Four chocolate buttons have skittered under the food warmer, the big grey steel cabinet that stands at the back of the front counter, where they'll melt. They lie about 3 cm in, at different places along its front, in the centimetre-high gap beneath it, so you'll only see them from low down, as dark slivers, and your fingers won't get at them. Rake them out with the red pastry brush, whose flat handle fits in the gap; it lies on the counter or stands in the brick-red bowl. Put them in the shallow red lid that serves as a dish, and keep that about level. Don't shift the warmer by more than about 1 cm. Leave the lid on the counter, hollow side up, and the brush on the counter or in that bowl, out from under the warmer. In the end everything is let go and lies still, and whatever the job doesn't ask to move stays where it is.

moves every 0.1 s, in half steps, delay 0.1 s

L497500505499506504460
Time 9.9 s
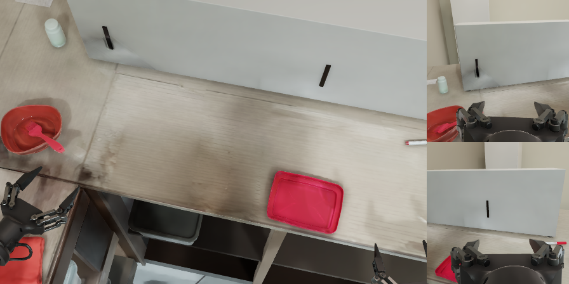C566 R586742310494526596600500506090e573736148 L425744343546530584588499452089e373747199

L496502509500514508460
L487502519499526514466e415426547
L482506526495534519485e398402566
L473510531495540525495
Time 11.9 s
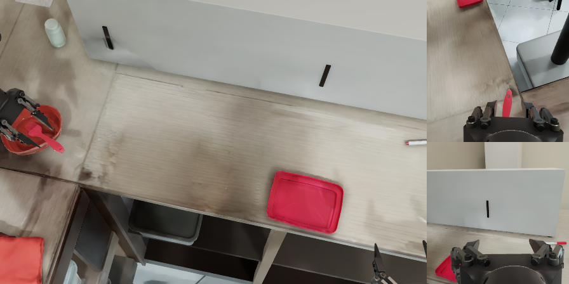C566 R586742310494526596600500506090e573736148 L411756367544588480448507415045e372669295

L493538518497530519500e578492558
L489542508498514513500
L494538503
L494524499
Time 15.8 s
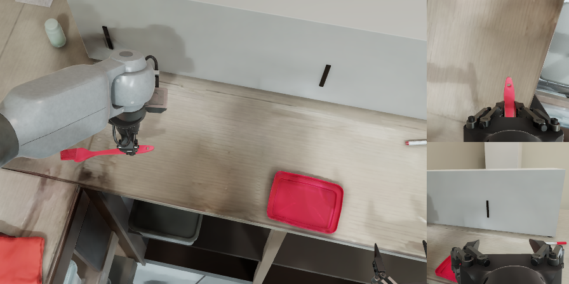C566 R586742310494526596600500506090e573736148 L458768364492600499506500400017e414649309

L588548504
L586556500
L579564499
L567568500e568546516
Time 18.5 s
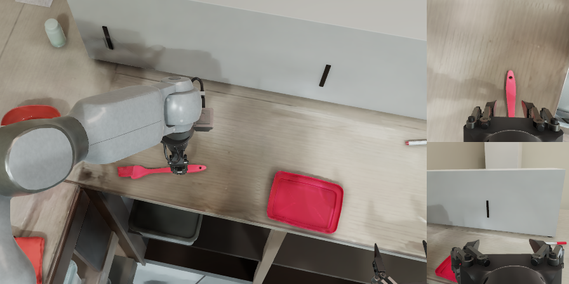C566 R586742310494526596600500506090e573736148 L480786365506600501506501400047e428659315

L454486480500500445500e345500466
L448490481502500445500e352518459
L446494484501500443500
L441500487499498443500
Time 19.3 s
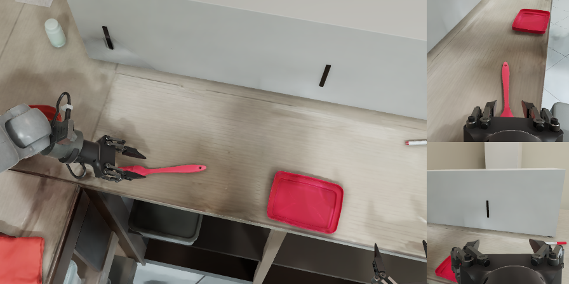C566 R586742310494526596600500506090e573736148 L460782361576565504505499400047e376673300

L467524498500498488500
L490510502
L494506501
hold
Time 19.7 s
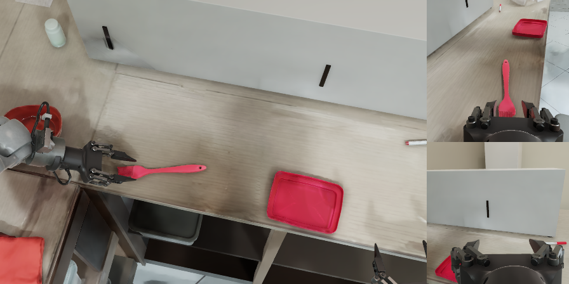C566 R586742310494526596600500506090e573736148 L455785361582558505506499400047e372680298

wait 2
L500512502
L501524506
L501526504
L501520504500498500500
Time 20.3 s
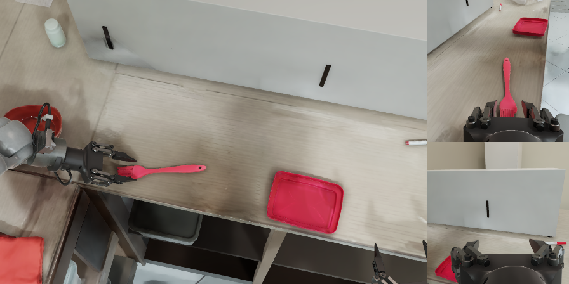C566 R586742310494526596600500506090e573736148 L455788362582557504506499400047e373682299

L499516504
L500514500
L500508502500500502460
L502504502500500502460
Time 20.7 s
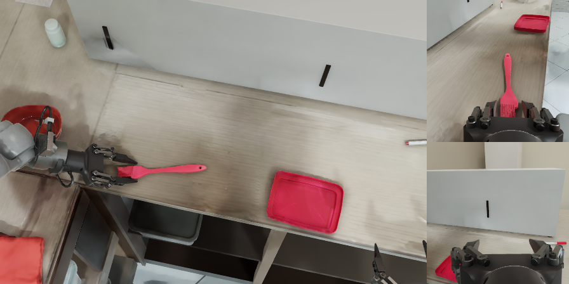C566 R586742310494526596600500506090e573736148 L455791362582557505507499400041e374683300

L500504500500500500464
L500504498500500500469
L498504498500500500469
L498504498498500502469
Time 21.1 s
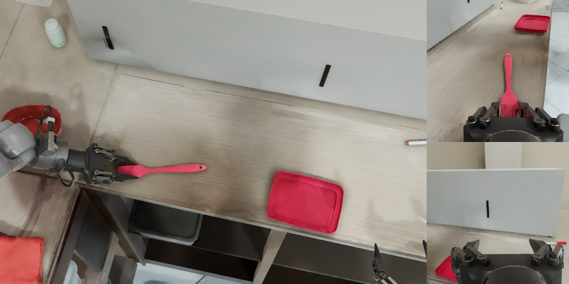C566 R586742310494526596600500506090e573736148 L455791362582557505507500400031e374683301

L498504498
L498504498
L498504498
L498504498
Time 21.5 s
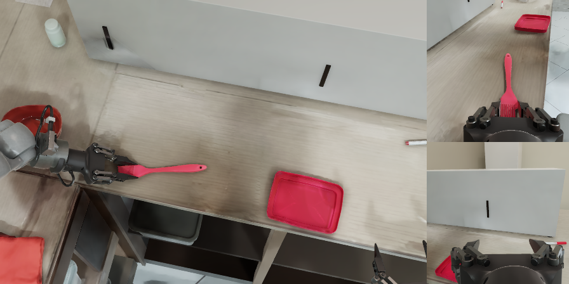C566 R586742310494526596600500506090e573736148 L455791363582557505507499400031e374683301

L498504498
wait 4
L508484500500498500490
L516466501500496500490
L559452511502486498490
L600448524502476498490
L636458519500474498490
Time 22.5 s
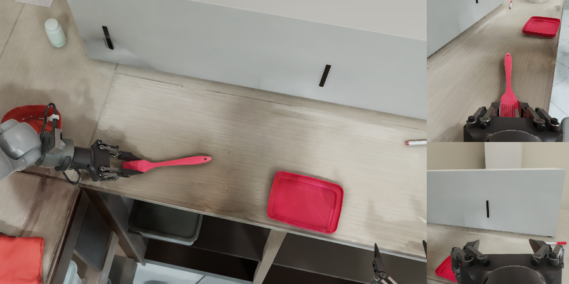C566 R586742310494526596600500506090e573736148 L461787365580559513516499401031e375680300

L648468521502474498490
L650482516501472496490
L648492517499472496490e561518543
L647500515498472498490
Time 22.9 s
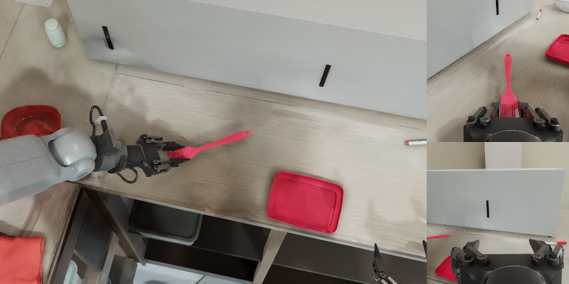C566 R586742310494526596600500506090e573736148 L488783371575559531538500407031e385678307

L650498520500472498490
L648502521500474498490
L645508524500476498490
L629512525502486498490
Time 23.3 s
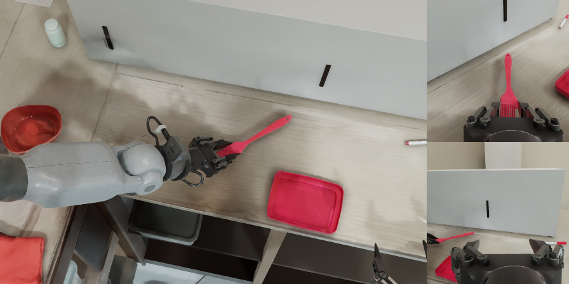C566 R586742310494526596600500506090e573736148 L517786376566560545556500417031e403684316

L619512524e592548521
L578510526e561540511
L553504521
L523498516
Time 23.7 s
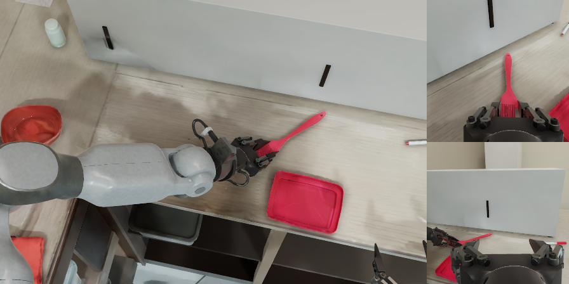C566 R586742310494526596600500506090e573736148 L537790379565560547559500419031e420692321

L512492508
L505490505
L505490503
L505490503
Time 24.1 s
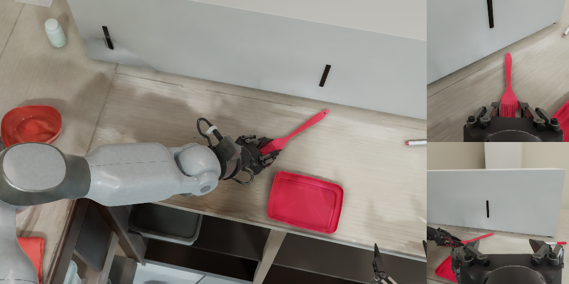C566 R586742310494526596600500506090e573736148 L538790380565560548559500419031e422693321

L504492501
L502494502
L500496502
hold
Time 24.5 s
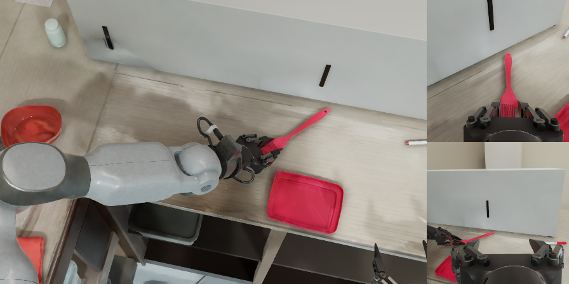C566 R586742310494526596600500506090e573736148 L539790380565559548559500420031e422693321

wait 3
L506500509496500503490
L512500518493500507490
L524496542497500507490
L531498557
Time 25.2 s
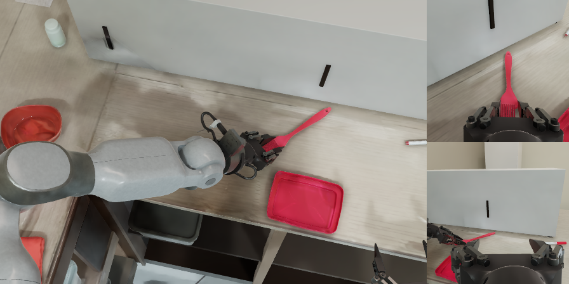C566 R586742310494526596600500506090e573736148 L541790382564562546559499419031e425693321

L532504561
L534506559
L541502553
L546500550
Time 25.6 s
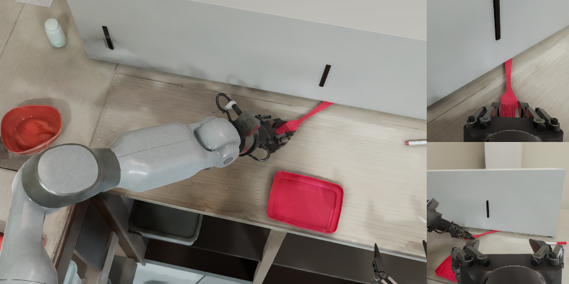C566 R586742310494526596600500506090e573736148 L548790393563563545559499419031e436696321

L553502531e559536489
L558502514498498502490e557534487
L548504485498502502490
L537502469498508502490
